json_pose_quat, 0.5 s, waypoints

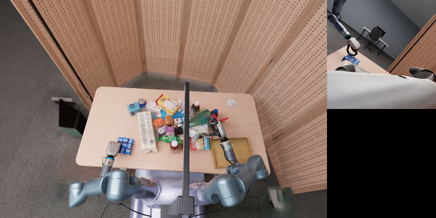R 393 -188 308, -4 99 11, 79 -4 61, 93, tips -34 72 129, -47 156 131, -46 75 91, -54 66 72, -70 68 55. L 281 392 49, 21 -1 -98, 97 -10 21, 32, tips -4 93 118, 12 124 139, 18 75 88, 38 80 89, 57 85 83. Camera -96 35 1308, 51 3 -86, 7 -100 1
{"right": {"position": [0.393, -0.188, 0.308], "rotation": [0.337, -0.281, -0.607, -0.662], "gripper": 0.093, "thumb": [-0.034, 0.072, 0.129], "index": [-0.047, 0.156, 0.131], "middle": [-0.046, 0.075, 0.091], "ring": [-0.054, 0.066, 0.072], "little": [-0.070, 0.068, 0.055]}, "left": {"position": [0.281, 0.392, 0.049], "rotation": [0.074, 0.740, 0.665, 0.073], "gripper": 0.032, "thumb": [-0.004, 0.093, 0.118], "index": [0.012, 0.124, 0.139], "middle": [0.018, 0.075, 0.088], "ring": [0.038, 0.080, 0.089], "little": [0.057, 0.085, 0.083]}}

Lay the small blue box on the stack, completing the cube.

{"right": {"rotation": [0.338, -0.281, -0.607, -0.663], "gripper": 0.100, "thumb": [-0.034, 0.073, 0.128], "index": [-0.047, 0.155, 0.131], "ring": [-0.054, 0.066, 0.071]}, "left": {"position": [0.282, 0.391, 0.049], "rotation": [0.074, 0.740, 0.665, 0.072], "gripper": 0.058, "thumb": [-0.004, 0.093, 0.119], "index": [0.012, 0.126, 0.139]}}
